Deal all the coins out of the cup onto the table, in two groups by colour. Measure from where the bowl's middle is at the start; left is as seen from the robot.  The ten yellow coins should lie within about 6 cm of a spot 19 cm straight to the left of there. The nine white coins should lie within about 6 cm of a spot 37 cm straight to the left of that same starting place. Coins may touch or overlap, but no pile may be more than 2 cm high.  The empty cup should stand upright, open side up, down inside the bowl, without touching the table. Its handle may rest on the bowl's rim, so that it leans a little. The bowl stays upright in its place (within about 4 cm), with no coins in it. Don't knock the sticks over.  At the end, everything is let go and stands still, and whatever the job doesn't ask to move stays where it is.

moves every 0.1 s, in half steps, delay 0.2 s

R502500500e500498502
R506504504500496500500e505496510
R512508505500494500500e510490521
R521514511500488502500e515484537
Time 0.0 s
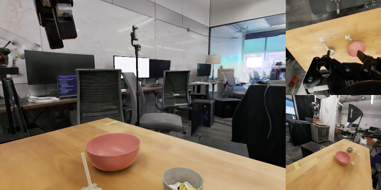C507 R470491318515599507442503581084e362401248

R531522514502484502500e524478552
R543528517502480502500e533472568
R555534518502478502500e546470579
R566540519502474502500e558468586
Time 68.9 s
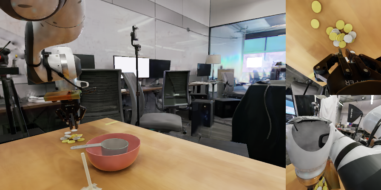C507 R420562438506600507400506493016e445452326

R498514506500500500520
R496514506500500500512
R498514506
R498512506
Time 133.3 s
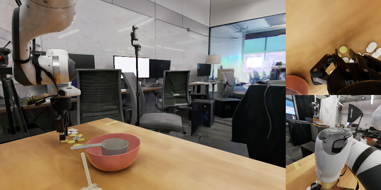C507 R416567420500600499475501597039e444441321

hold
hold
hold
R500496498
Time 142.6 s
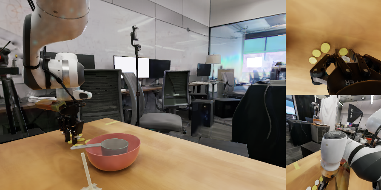C507 R425570417499600498414500551036e451447317

R494446500504498500489
R517432485504504500490
R544424467502510498490
R553436454500512498490
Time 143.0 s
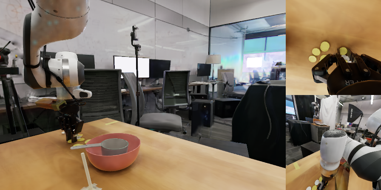C507 R425568419499600499414500552027e451446316

R564458439498514498490
R567476431498514498490
R559486435498514498490
R558502438500514500490
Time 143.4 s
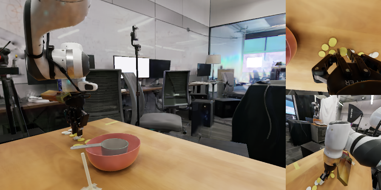C507 R435561414500600500418500558027e453442309

R558516442502516500490
R547518452502514500490
R530520468504510498490
R511518483504506498490
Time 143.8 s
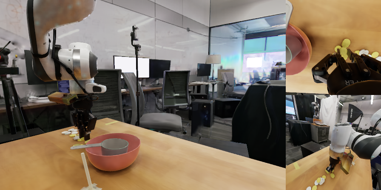C507 R443564407499600498422500562027e456441304

R498512494504504498490
R494508500506502498490
R492504505506502498514
R492500505506502496513
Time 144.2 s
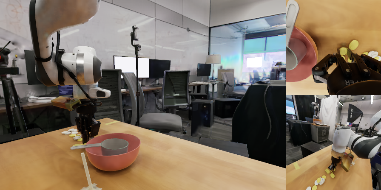C507 R446567404498600497423500564027e457441303

R494478504506502496513
R494454504506504496500
R476448522504506498500
R457444539502510498500
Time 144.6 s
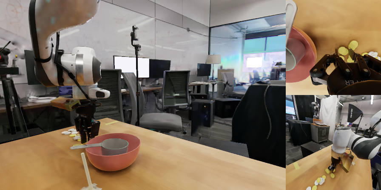C507 R445567405498600498423500564040e456441303

R445452546498514500500
R438464555496514498500
R434476561494516498500
R434482563494516500500
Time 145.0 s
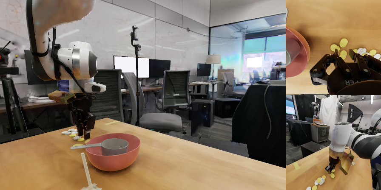C507 R440561411497600500425498566040e455440306

R435494565494516502500
R437506567494518502500
R441514567496518504500
R459516549496514504500
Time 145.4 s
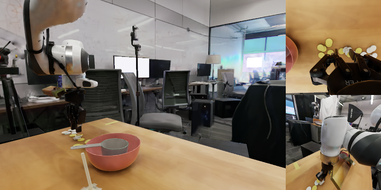C507 R429558420498600498428500570040e450441314

R465518543496514504500
R473518536496514502500
R474516532496514502500
R474514530494512502500
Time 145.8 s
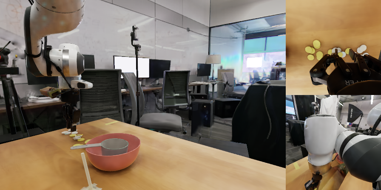C507 R421561428496600497432499573040e446445322

R478512526494512502500
R485508519496510502500
R493510513496510502500
R500514504498508500500
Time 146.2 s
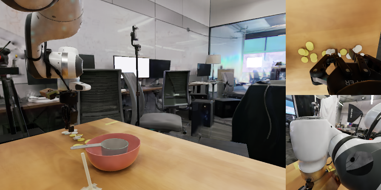C507 R417563432495600496434500575040e444449326

R502518500498508500500
R502520498498506500500
R502520502498506500500
R502514504
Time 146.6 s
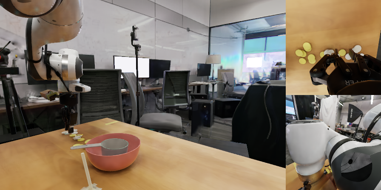C507 R416565433495600495435500576040e443451328

R502508506
R500504506
R502502504
R502502504
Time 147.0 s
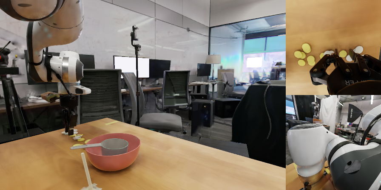C507 R416566433494600495435500576040e443452328

hold
hold
hold
hold
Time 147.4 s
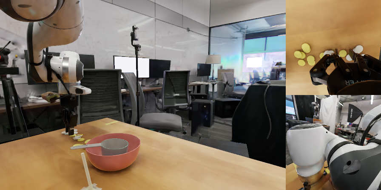C507 R417567433494600495436500577040e443452329

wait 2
R500478500500500506500
R498458500501500512500
R502454496501484512500
R507456491503466510500
